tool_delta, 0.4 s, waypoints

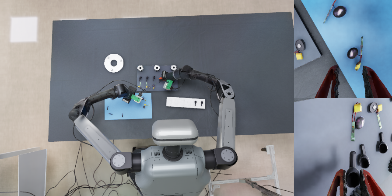R 102 1436 328, -61 79 -2, -78 -60 20, 13. L -97 1429 207, 24 97 1, -47 13 -87, 24. Camera 1482, 0 99 13, 100 0 0

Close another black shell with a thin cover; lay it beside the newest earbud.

R494501503506499490487 L501502503496494505501
